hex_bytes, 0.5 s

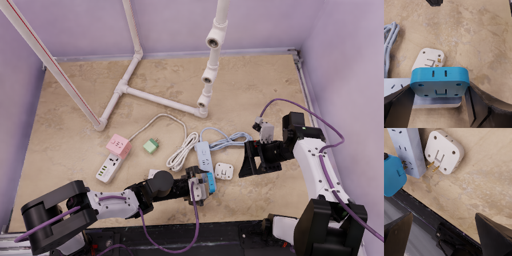R 190 808 210, -58 82 4, 80 55 25, 81. L 54 831 177, 94 26 21, 15 22 -96, 65. Camera 909, 0 91 41, 100 0 0

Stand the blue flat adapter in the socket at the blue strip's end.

8018047FE7F97FE8041747798138037F583F7FE6C0
